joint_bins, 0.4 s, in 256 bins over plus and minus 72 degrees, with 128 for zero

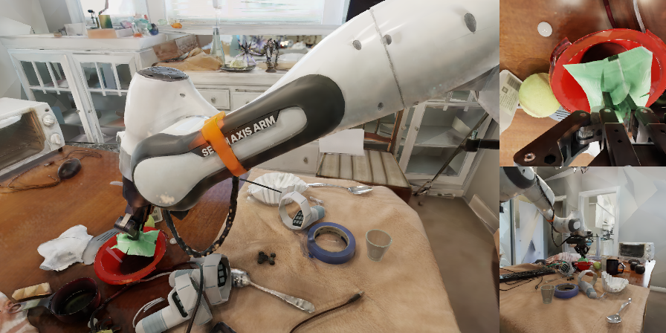R joints 30 59 -16 -62 18 140 -8, 808 296 103, 33 12 -94, -34 94 0, 15. Camera 384 532 507, 45 -73 -51, -85 -52 -1

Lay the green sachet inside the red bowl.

128 129 128 128 128 129 128 0
